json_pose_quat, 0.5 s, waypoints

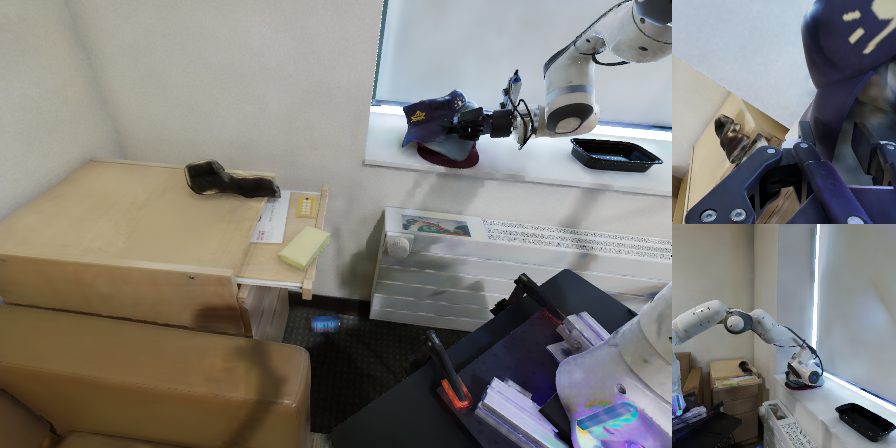R 640 -362 130, 73 63 -24, 25 -58 -77, 36. Camera 61 409 485, 63 -45 -63, -53 -84 6
{"arm": {"position": [0.640, -0.362, 0.130], "rotation": [0.449, -0.783, 0.080, -0.423], "gripper": 0.036}}

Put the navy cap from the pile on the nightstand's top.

{"arm": {"position": [0.651, -0.357, 0.127], "rotation": [0.444, -0.781, 0.088, -0.431], "gripper": 0.032}}
